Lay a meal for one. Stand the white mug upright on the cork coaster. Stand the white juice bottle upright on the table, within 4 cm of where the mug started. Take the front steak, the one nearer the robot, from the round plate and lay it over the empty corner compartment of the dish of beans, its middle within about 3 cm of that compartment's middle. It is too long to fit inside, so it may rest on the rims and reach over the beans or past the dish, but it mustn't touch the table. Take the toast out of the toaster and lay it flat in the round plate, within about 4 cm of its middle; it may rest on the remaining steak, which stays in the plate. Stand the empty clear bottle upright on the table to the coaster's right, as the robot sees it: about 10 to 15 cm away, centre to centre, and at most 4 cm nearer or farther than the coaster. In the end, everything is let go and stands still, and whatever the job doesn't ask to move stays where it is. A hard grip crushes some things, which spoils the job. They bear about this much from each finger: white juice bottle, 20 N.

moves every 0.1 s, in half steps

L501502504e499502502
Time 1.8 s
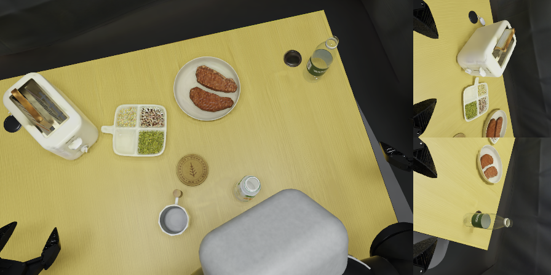C576 R614724311450560563579500562093e610705197 L401727254511559580599499487092e462706158

L508508517503502497500e497506510
L517516536506506493500e496514522
L526526557509508490500e495522534
L537532577510512486500e491528545
L552536596511516484500e488532557
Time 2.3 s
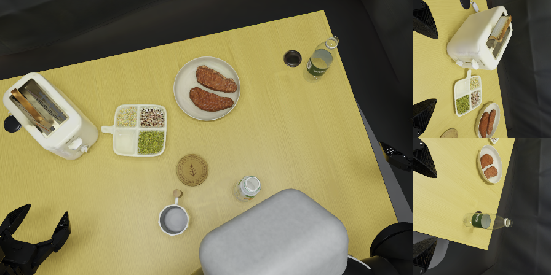C576 R614724311450560563579500562093e610705197 L407733266521553582598492480092e461711166

L566536612513520483500e487532567
L583534627513524483500e487532575
L600532638513528485500e486530586
L621524648512532487500e486528594
L637518648511536489500e486522600
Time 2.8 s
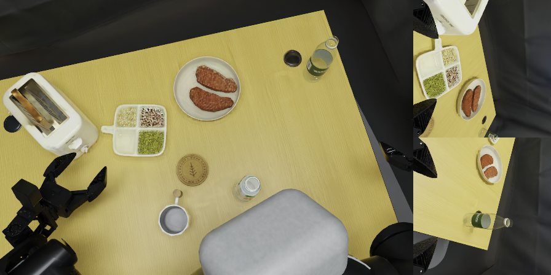C576 R614724311450560563579500562093e610705197 L431741299546540579589483457092e458718185

L654510647510540493500e485516606
L669506639509544496500e486508608
L678502627508548502500e485502612
L681502611506548508500e486494610
L678504591504548514500e488486609
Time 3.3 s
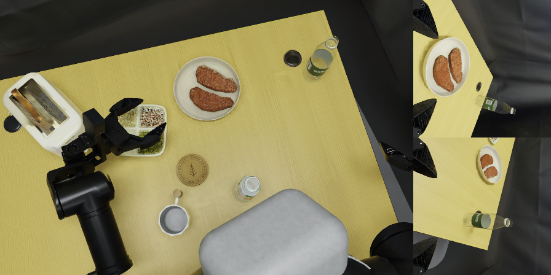C576 R614724311450560563579500562093e610705197 L473742330573536559566487426092e455718212

L671510571505548520500e489478605
L656518552503548526500e488472601
L635528536504546530500e490466595
L611536525505542535500e492462587
L585544516504538538500e492460581
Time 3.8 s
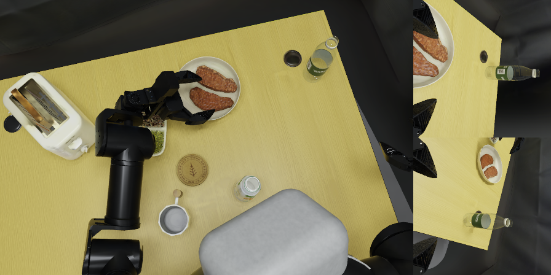C576 R614724311450560563579500562093e610705197 L507749341579554530534502406092e453711235

L559550510503534540500e492456574
L533552509503532540500e492456566
L509554507504528538500e494458559
L490548507502522536500e493460548
L477544508503518534500e494464542
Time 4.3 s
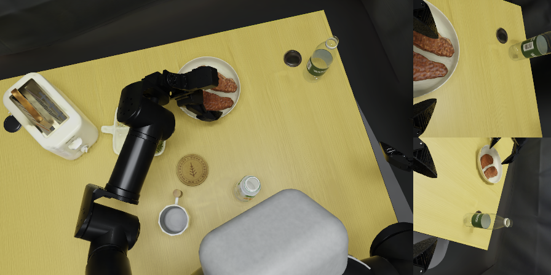C576 R614724311450560563579500562093e610705197 L512761343563576514508512401092e452701250

L470536510503514532500e495468534
L468528510503512526500e497474526
L473520507501508519500e497480520
L482512505501504511500e497488512
L491506502e499496504
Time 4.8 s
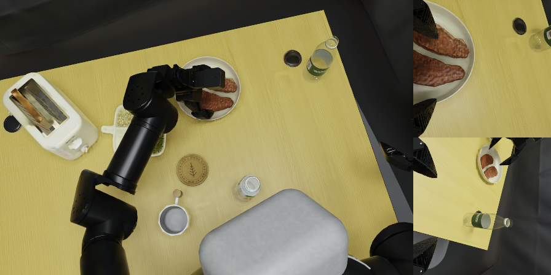C576 R614724311450560563579500562093e610705197 L507766345551585512499514401092e451696255

L494504500
L496502501
L496502499
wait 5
L498512499499508510490
L496522499501514519490
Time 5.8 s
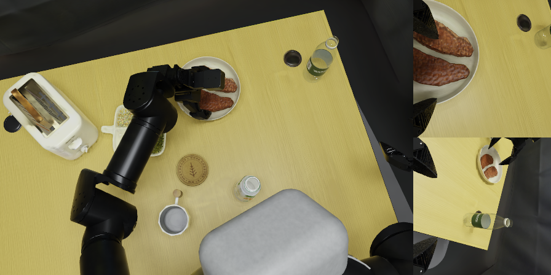C576 R614724311450560563579500562093e610705197 L506768344547588510495514401089e452695256

L502526501502518523481
L502526499502520523486
L502528501502512515491
L502528501501504504500e507486512
L501532498e505488512
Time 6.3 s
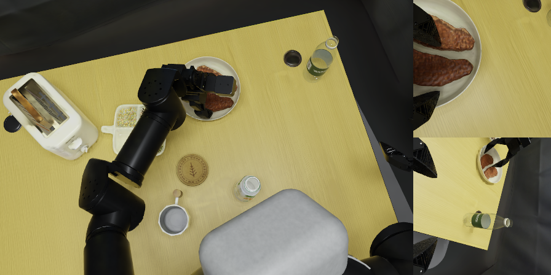C576 R614724311450560563579500562093e610705197 L506774344537592508484515402072e456692260

L494532500
L498528499
L504512499499500502460
L504502501500500500460
L504498501500502500460
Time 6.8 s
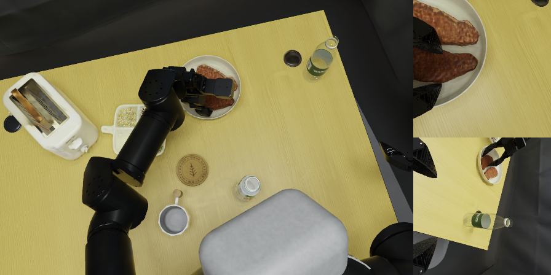C576 R614724311450560563579500562093e610705197 L506778345536593507483514402043e457691261

L502500501500500500460
L501504498499500502463
L499506498499500502471
L495508495499500502477
L495510495499498502478
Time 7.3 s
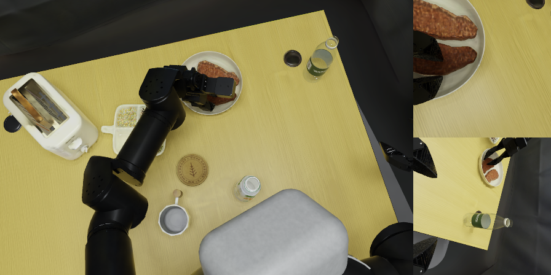C576 R614724311450560563579500562093e610705197 L507777345537593508483515403022e457691261

L495510495498498501479
L495510495498500501479
L495496495
L495484495
L495476496499500502481
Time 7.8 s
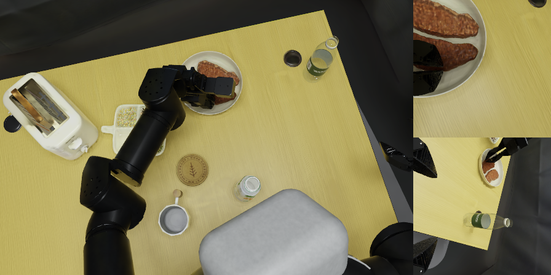C576 R614724311450560563579500562093e610705197 L506776344536593507483513402002e456691261

L501468502
L503466503
L503466505e476484506
L497466503e472484505
L487468501
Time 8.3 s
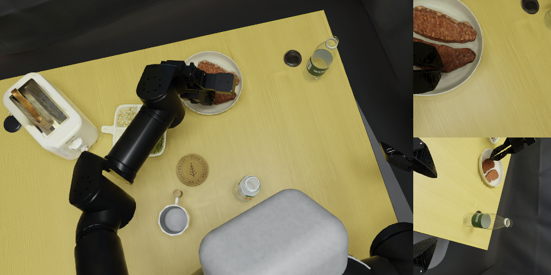C576 R614724311450560563579500562093e610705197 L505769344536593507483514402000e451689261

L488470497
L490468497
L490466499
L490466499
L490466499
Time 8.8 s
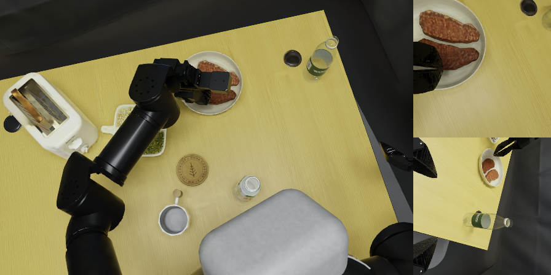C576 R614724311450560563579500562093e610705197 L502763342535593507483513402000e446688260

L494472500
L498482501e485488502
L501490502e491490504
L499496502
hold
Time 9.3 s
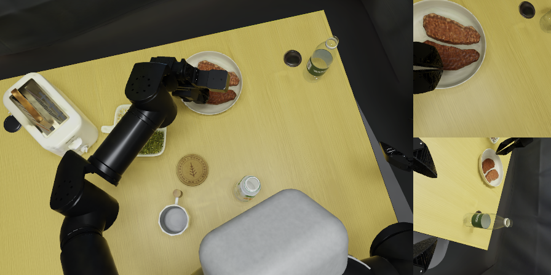C576 R614724311450560563579500562093e610705197 L501760342536593507483514402000e443687260

L502496501
L501496502
hold
hold
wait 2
L496510499
